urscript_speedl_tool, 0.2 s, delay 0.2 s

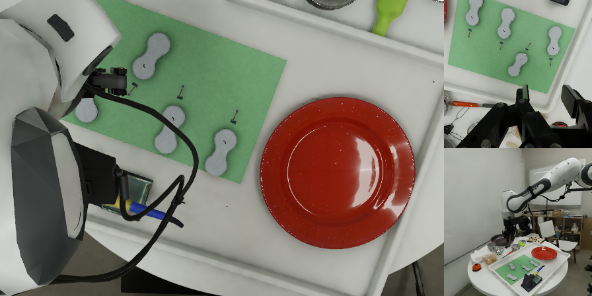R -171 593 -10, 0 100 0, -100 0 4, 44. Camera 855, -3 99 -15, 100 3 0

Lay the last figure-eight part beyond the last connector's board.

speedl(in_tool([0.001, 0.002, -0.003, 0.00, 0.00, 0.00]), a=5)
rq_move(126)
